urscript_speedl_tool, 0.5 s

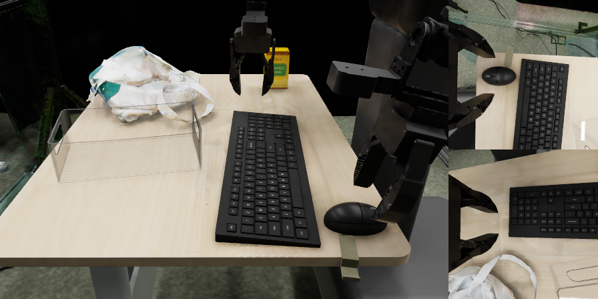R 64 323 899, 0 100 0, -100 0 8, 49. L 208 341 472, -25 97 1, 0 -1 100, 80. Camera 378, 0 47 88, 100 0 0

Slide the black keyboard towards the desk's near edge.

speedl(in_tool([0.000, 0.000, 0.000, 0.00, 0.00, 0.00]), a=5) # right
rq_move(121) # right
speedl(in_tool([0.085, -0.028, -0.037, -0.10, -0.08, 0.70]), a=5) # left
rq_move(80) # left
